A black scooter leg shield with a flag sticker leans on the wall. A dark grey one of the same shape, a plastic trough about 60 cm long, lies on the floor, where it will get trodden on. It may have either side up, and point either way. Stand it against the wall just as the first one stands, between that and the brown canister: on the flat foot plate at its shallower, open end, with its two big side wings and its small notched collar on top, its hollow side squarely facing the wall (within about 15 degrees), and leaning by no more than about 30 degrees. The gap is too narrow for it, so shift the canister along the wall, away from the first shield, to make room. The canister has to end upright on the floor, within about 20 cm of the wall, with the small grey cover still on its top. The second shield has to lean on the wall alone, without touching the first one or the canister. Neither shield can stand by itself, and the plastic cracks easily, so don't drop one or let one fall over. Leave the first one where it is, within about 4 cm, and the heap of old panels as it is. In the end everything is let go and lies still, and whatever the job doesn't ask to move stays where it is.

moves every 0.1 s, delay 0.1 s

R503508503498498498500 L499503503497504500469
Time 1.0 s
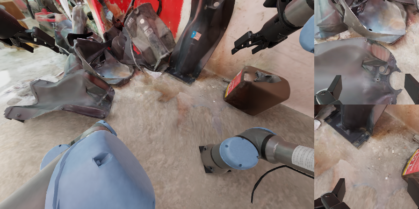C557 R593565362497588548600500507088 L388563349494587549600502508087

R506516506495496496500 L498505507494507500469
R513533513489491491500 L496512515487516499470
R517544517486488488500 L494517520483521499486
R522558522481484486500 L490525525477528498500
R524564524480482486500 L488529527476529499500
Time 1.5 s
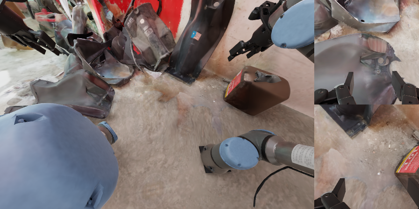C557 R597577367503593536598490520088 L386568355504594534599500488057

R526568526478480485500 L485533529475531499500
R526567527478479485500 L484535530476531499500
R527566526478479486500 L482536531476532498500
R529565526478479487500 L482536533477532498500
R532565524478479487500 L482537534477533498500
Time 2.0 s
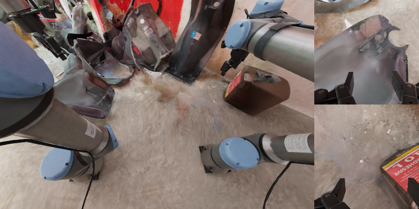C557 R609607378518598506582481553088 L379583368513599492582485445057

R533564525478479487500 L482537535478533498500
R535565521478480489500 L483538536478534498500
R535565519479482490500 L484538537479534497500
R533560514481486492500 L486537536478534496500
R530555511484489492500 L487536535478533495500
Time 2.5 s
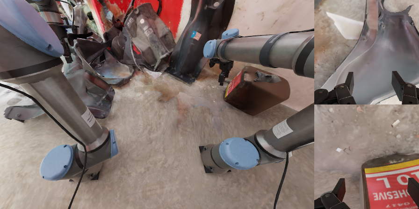C557 R624636388538591482559491581088 L371599383502589454545458421057

R522541506488493495500 L490534531478532495500
R516531503492495496500 L492532528478532494500
R507514502496498499500 L494526522476531492500
R503506501 L496521519475530491500
L497513512476527491500
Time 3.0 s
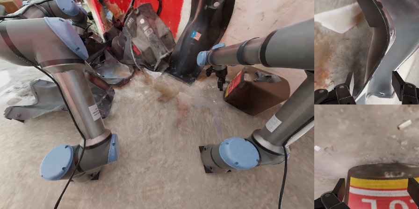C557 R631651390546585473550500586088 L366613395481568430500428430057

L499508507477524491500
L499503501482516492500
L500501500486511494500
L500500499493505497500
L501500500497503499500
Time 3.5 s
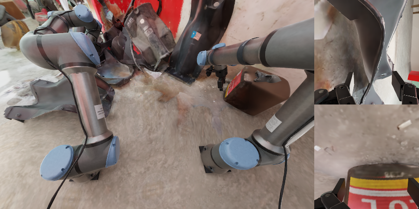C557 R631651390546585473550500586088 L365615397466550420473414458057

hold
hold
hold
hold
R507505504 L497503494
R514510507 L494507488
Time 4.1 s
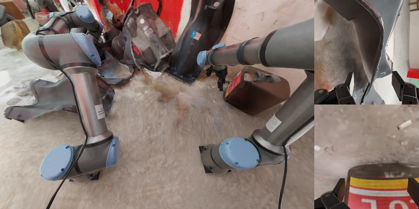C557 R632651390546585473550500586088 L365616397465549420472413459057

R525518512 L488514476
R530521514 L485518469
R527518510 L485518469
R521512504 L488514475
R513503498 L491511482
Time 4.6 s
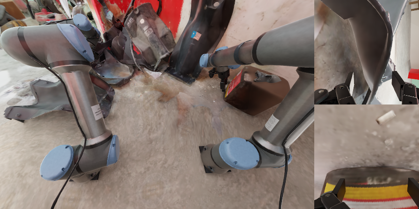C557 R642658395546585473551500586088 L361622387465549420472413459057

R510499495 L492510484
R507495494 L495506491500499500460
R508494494 L497502496500499500460
R509494494 L500500500500499500460
R510493492 L500501500500500500460
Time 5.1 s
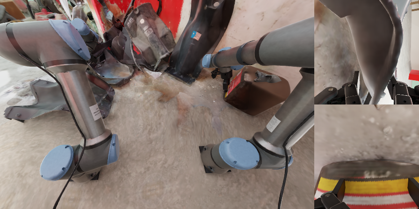C557 R646657393545585473551500586088 L359625382466549420472413459032

R511492491 L500501500500500500476
R512491490 L500501499500500500483
R513491490 L500501499500500500484
R513491489 L500501499500500500484
R513491489
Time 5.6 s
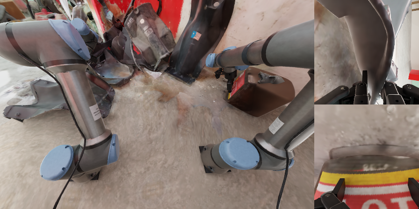C557 R651654389545585473550500586088 L358625382466549420472413459017

R513491489
R513491490
R513491490
R513491490
R513491489
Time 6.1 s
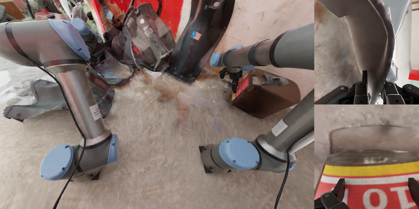C557 R656651385545585473550500586088 L358625382466549420472413459017

R513492489
R513492489
R513491489
R513491489
R513491489
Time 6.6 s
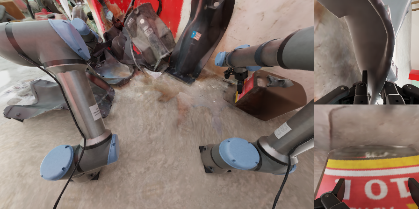C557 R662647381545585473550500586088 L358625382466549420472413459017

R513492489
R513491490
R513491489
R513491490
R513491489
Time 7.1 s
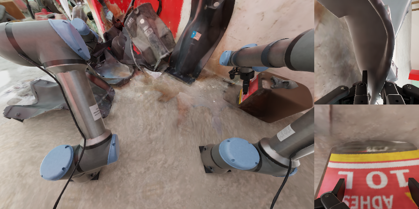C557 R668643376545585473550500586088 L358625382466549420472413459017

R513492489
R513491489
R513491489
R513491489
R513491489
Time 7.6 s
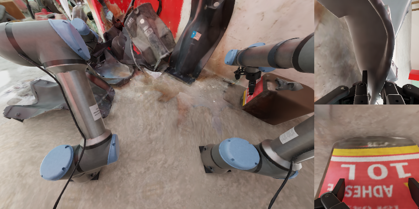C557 R673640372545585473550500586088 L358625382466549420472413459017

R513491490
R509494493
R504497496
hold
hold
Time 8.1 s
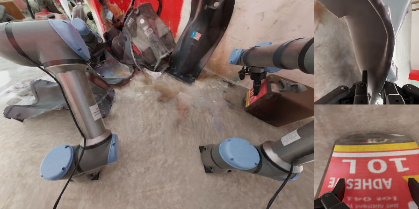C557 R676638370545585473550500586088 L358625382466549420472413459017

hold
hold
R498496501500500500470 L502492500500499499490
R496493503500500500470 L504483500500498498490
R491486507501500500471 L516472501500495497490
R487483509501500501487 L525467502500492497490
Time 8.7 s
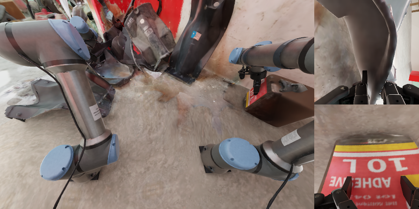C557 R675637370545585473550501586064 L360622382468549419472414459017

R481475512501501502500 L544470504501487497490
R478471513501501503500 L556477505500485497490
R474465514502502504500 L569485505500483497490
R472463514502502506500 L573488506500483497490
R468462512501502507500 L576490506501483497490
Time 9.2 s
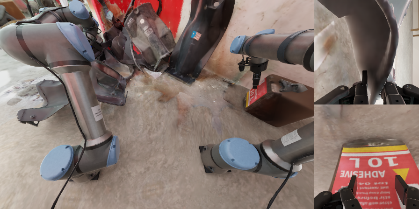C557 R666625375541587473552501585057 L382610384487551415477415452017

R465464509500502508500 L575490506501484496490
R462466506499502508500 L574490505501486496490
R461468505499503509500 L573490506501487496490
R459470504498503509500 L573489506501489497490
R458471503498504509500 L572488506501490496490
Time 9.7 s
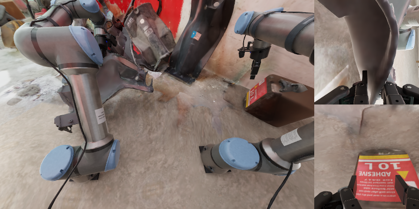C557 R651610378529591471554509583057 L415606387510553416484417446017

R457473503497504509500 L571488506502492496490
R456475502497504510500 L570489506502492496490
R455476503496504510500 L570489506502493496490
R454477502495504510500 L569488505502493496490
R454478504495505509500 L568488505502495496490
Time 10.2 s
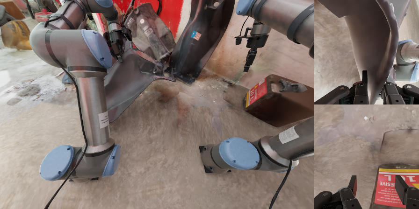C557 R631598379513593465557522579057 L447600390524555420487420441017

R454479503495505509500 L568489504502495496490
R454479504496505509500 L565492503502496496490
R454478504496505510500 L562493502503496496490
R455478505496505510500 L552497500503497496490
R455478506495506510500 L545500500503498496490
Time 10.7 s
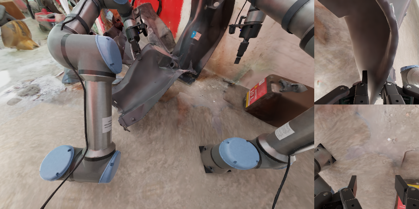C557 R611588380496590457559536572057 L476596392533557424486424437017

R455478506495506509500 L531503498503499496490
R454477507495506509500 L523502498503499495490
R455477507496506509500 L511501497503499495490
R455477507496506509500 L506498497504499495490
R456476506496506509500 L492489490506500494490
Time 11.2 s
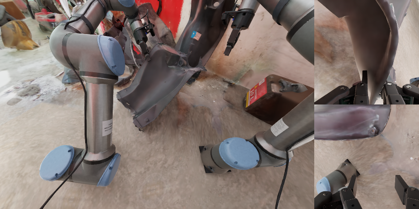C557 R591578383479585452559550563057 L487597392538558428482428433017

R456475506496505509500 L482482485507500492490
R456475506497505510500 L469473476509500488490
R456475506497506510500 L464470472510500486490
R456475506496506510500 L456468466512500484490
R456474506496506510500 L454469464513500484490
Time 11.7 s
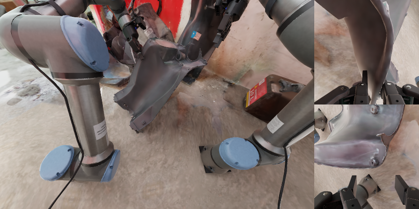C557 R571567385462578450556562555057 L477588383547560436471441424017

R457474504496505510500 L450473460514500483490
R457473503496505510500 L449476459514500483490
R456474502495505510500 L453483463512500484490
R455474502495505511500 L459487468510499486490
R455476499494505511500 L471493477507499490490
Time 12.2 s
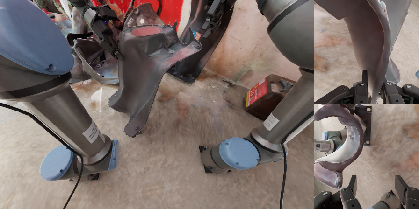C557 R552555387447567448549574546057 L455578365562558448460467415017

R455477497493504511500 L478495481506499493490
R457483494492504511500 L489498491503500497490
R458487492492503511500 L495499495
R466495489492502509500
R471499488493501507500
